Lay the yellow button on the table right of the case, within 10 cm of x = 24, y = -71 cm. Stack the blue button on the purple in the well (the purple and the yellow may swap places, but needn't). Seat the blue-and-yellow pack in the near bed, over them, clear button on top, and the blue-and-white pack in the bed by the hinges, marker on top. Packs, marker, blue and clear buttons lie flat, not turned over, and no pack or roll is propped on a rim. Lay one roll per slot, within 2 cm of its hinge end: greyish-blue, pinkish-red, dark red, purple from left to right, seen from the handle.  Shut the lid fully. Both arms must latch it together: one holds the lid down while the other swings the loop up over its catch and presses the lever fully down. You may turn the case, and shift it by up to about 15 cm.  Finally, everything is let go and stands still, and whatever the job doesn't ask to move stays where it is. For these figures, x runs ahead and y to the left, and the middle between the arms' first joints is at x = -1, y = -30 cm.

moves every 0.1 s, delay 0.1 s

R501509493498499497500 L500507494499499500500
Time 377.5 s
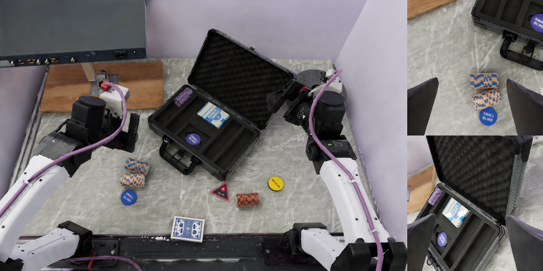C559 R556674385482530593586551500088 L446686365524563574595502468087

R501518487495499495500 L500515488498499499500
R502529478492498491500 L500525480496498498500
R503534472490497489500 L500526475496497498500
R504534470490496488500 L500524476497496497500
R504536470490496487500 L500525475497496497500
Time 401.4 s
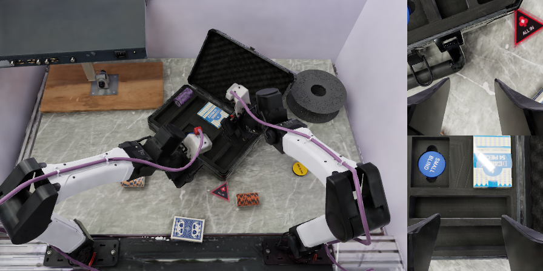C559 R522705382439559552562496578076 L491717347557576531550498413057

R480503533 L522464474514518483500
R478504535501501500500 L521466474513517483500
R479505534 L520469472513517483500
R481505530 L521468476512516483500
R484504526 L522468480512514483500
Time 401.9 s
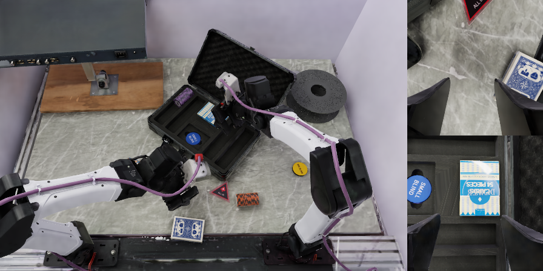C559 R515707394439559553562494578076 L491718330564575517529497404057

R486504522 L523467487511512482500
R490504514 L522467496511508483500
R491505511 L522467500510506483500
R491505510 L523466501510505482500
R491505511 L523467500510505482500
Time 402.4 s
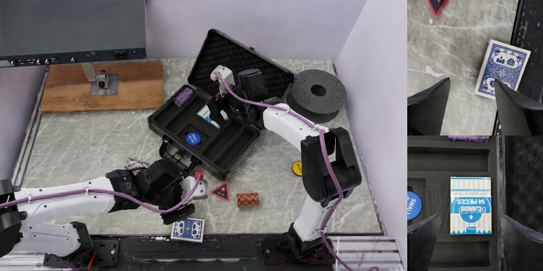C559 R512707400439559554563494578076 L491719320566575509516498401057

R491505510 L522467501509505482500
R492505508 L524466503510504482500
R492504507 L524466504509504482500
R492505507 L524467503509504482500
R493505507 L523466504509504482500
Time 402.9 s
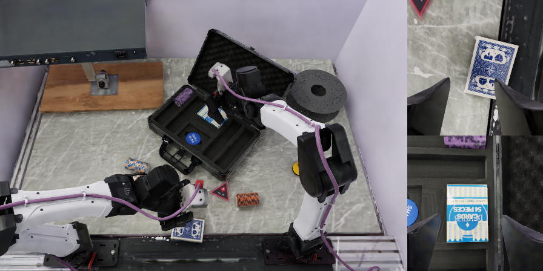C559 R511707403439558554563494578076 L491719316566575505510498401057

R494506506 L523466506509503482500
R494506504 L524465509509502482500
R495506503 L524466511509501482500
R495506502 L523467511508500482500
R495505502 L523466511508500482500
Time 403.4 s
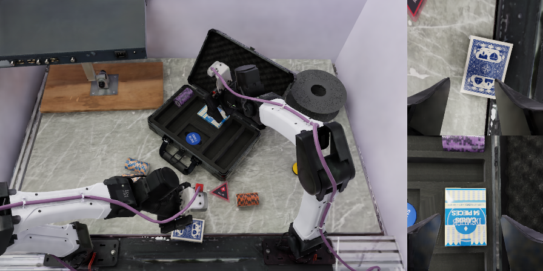C559 R510707404439558554563493578076 L491719314567574504508498400057

R495505502 L524466511508500482500
R496505501 L524467512508500482500
R498503500 L523472511507500485500
L520479510506500488500
L517484509505500490500
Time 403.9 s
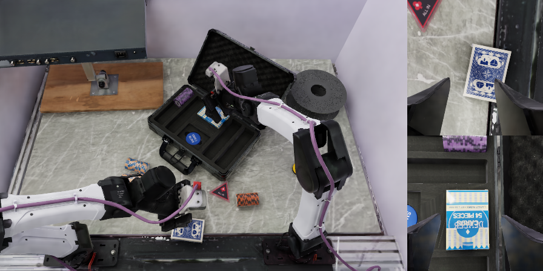C559 R509709405439559553563495578076 L493715315572569506508501400057

L514486508504500492500
L511489506503500494500
L508492504502500496500
L505495503
L503497502
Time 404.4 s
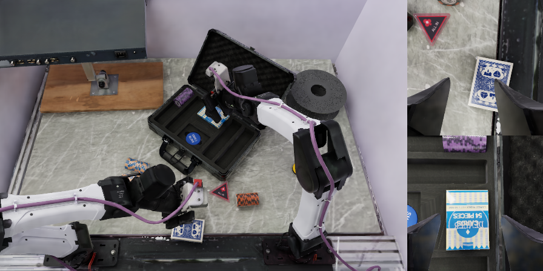C559 R509709405439559553563495577076 L496712317577563508507504400057

L501498501
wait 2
R499508500498500500500
R498516500497500499500
R497517500497500499500
R498519499496500499500
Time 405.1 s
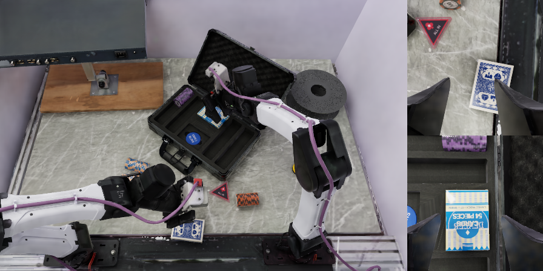C559 R509710405439560553563496577076 L497711317578562508507504400057

R498516499497500499500
R498511499 L498503500
R498512499498500500500 L498503500
R498512499497500500500 L498503499
R499513499 L499502499
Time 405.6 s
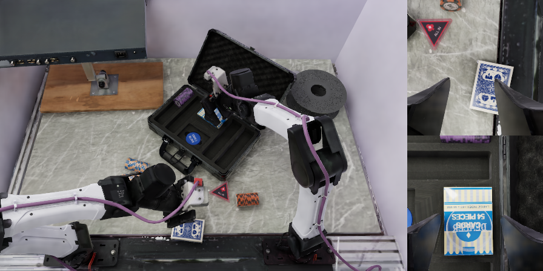C559 R509715405440562551563497578076 L497711317578562508507504400057

R499514499497500499500 L499502499
R499512499
R499512499497500499500
R499509499
R499507499
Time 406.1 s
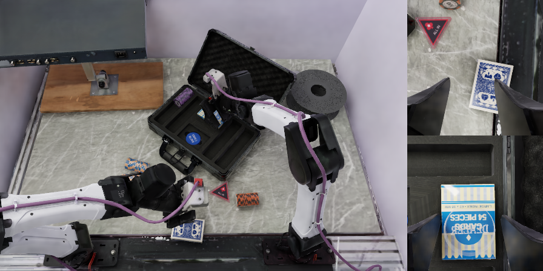C559 R509719405441564549563499577076 L497711317578563508507504400057

R499504499
R499504498
R499504498
R500504498
R500504498
R500504498
R500504498
R500504498
R500504498
R500504498
R500504498
R501504498
R501504498499500500474
R501504498499500500474
R501504498499500499481
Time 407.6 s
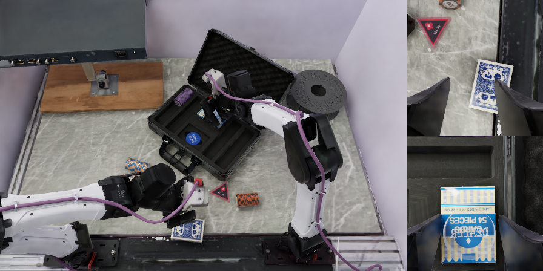C559 R508719405441564549563499578067 L497711317578563508507504400057

R502504498499500499487
R502504498499500499487
R502504498499500499487
R502504498
R502504498
R502500498500500500490
R502495498
R502490498502500501490
R502486498
R502480498504500502490
R502474498505500502490
R502474498505500502490
R502475498505500502490
R502475499505500502490
R502475499505500502490
R501475499505500502490
R501475499505500502490
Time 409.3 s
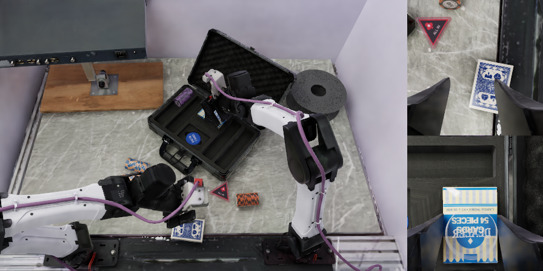C559 R508719405441564549563500578064 L497711317578563508507504400057

R501476500505500502490
R501478501505500502490
R501483501504500502490
R500491503503500502490
R498498505
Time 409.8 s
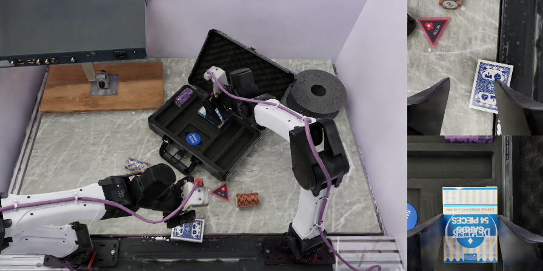C559 R509713403440562550563498578064 L497711317578563508507504400057

R497501505
R497501504
R497500505
R497501504
R497501503
R498502502
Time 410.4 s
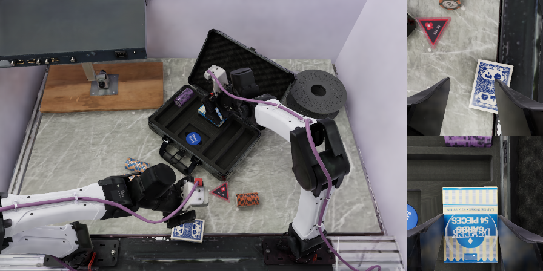C559 R508712404440561552563497578064 L497711317578563508507504400057

R499504501
R499505500
R499505499
R499503499
hold
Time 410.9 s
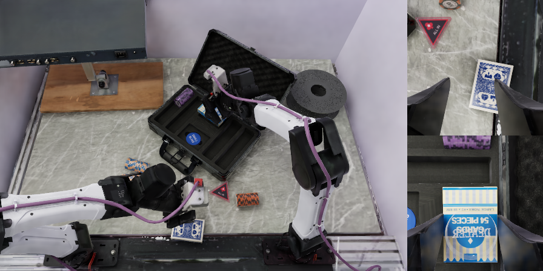C559 R508713404440560552563497578064 L497711317578563508507504400057

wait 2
R496500494499500499490
R492500488499500497490
R488500482499501496490
R484500475498501494490
R485499472498502493490
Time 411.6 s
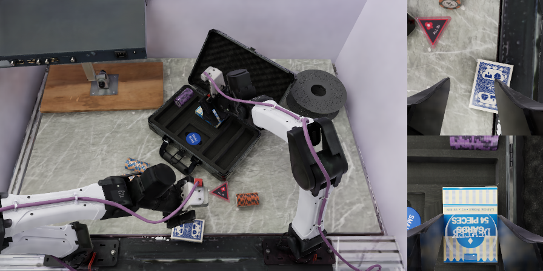C559 R505714402439561550562497579064 L497711317577563508507504400057

R488495473499503492490
R491490475500505492490
R492488476501505493490
R492487476501505493490
R493488476501505493490
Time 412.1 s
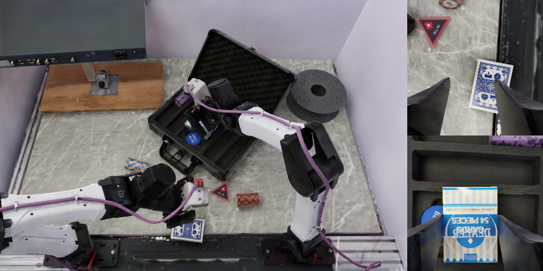C559 R497716392443567547560495580064 L497711317577563508507504400057

R499490483501505494490
R501490485501505494490
R503489488502506495490
R503489489502506495490
R503492490502504496490
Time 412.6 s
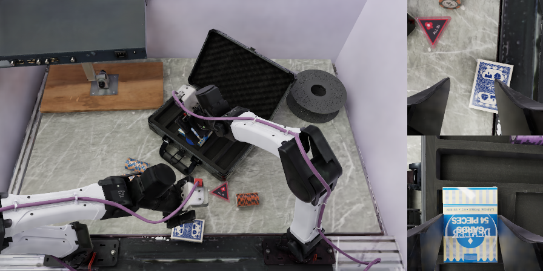C559 R492716386447570547560492580064 L497711317577563508507504400057

R505495493501504496490
R508496496501504497490
R509498497501504497490
R509501497502503497490
R509503497502503497490
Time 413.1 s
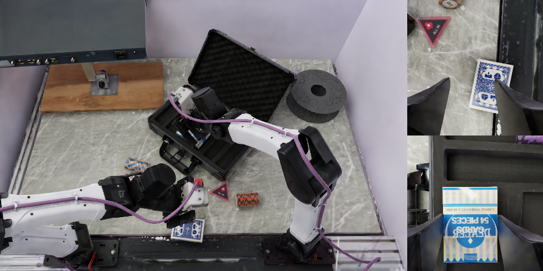C559 R491716384447571547561492579064 L497711317577563508507504400057

R509505497502503496490
R509505498501503496490
R509504497501503496490
R509504497500503495490
R509504497500503495490
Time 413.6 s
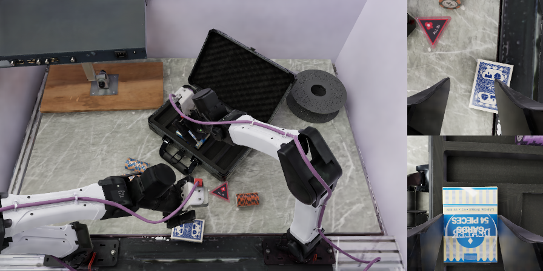C559 R491716384447569548561492579064 L497711317577563508507504400057

R509504497500503495490
R509504497500503495490
R509504497500503495490
R509504497500503496490
R509504497499502496490
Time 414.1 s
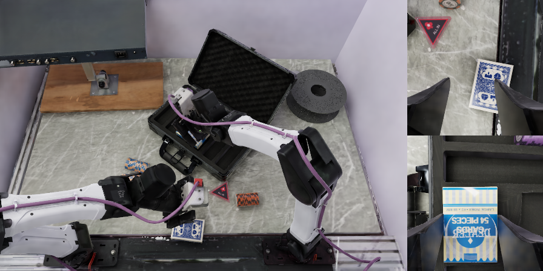C559 R491716384448569550561490578064 L497711317577563508507504400057

R509504497499501497490
R507504498498501497490
R506504498
R503503498
R498499500
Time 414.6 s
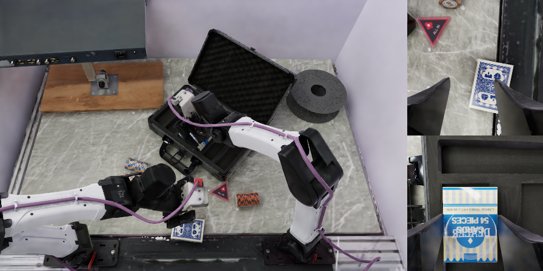C559 R493717383452572550563489577064 L497711317577563508507504400057

R498499500
R498499500
R498499500
R498499500
R498499500
R498499500
R498499500
R498499500
R498499500
R496499502
R495499503
R493499504501499501490
R492499506
R492499506502500504490
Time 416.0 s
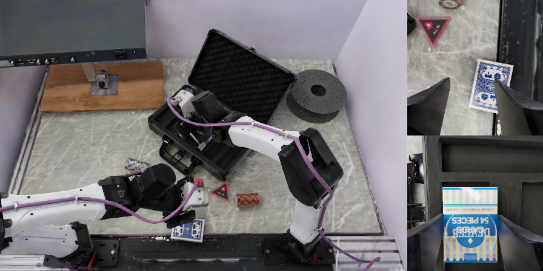C559 R493717383452572549562488578064 L497711317577563508507504400057

R492500507503500505490
R492500506504500506490
R492500506504500506490
R492501506505500507490
R493501505505500507490
R494501504505501507490
R495501502505501507490
